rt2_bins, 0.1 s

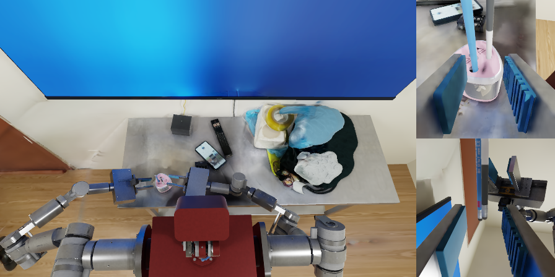R 318 144 161, 18 98 0, -98 18 -1, 30. L 315 247 125, 23 -83 -51, -97 -26 -1, 29. Camera -36 -6 1311, 44 -2 -90, -2 -100 1

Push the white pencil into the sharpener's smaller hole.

1 128 128 128 128 128 128 152 128 128 128 128 128 128 153
